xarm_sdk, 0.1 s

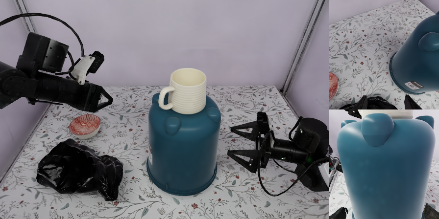R 254 -181 176, 30 95 -4, 95 -30 -2, 94. L 306 184 289, 58 -51 -63, -57 -81 12, 45. Camera -172 4 651, 77 2 -64, 1 -100 -1
right.set_servo_cartesian([254.4, -181.0, 175.9, -155.1, -87.3, 47.5])
right.set_gripper_position(850)
left.set_servo_cartesian([306.3, 183.9, 289.3, 168.9, -49.7, -26.7])
left.set_gripper_position(410)

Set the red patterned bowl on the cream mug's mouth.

right.set_servo_cartesian([254.4, -181.0, 175.8, -154.2, -87.2, 46.7])
left.set_servo_cartesian([320.8, 208.5, 276.7, 164.8, -51.4, -22.2])
left.set_gripper_position(412)
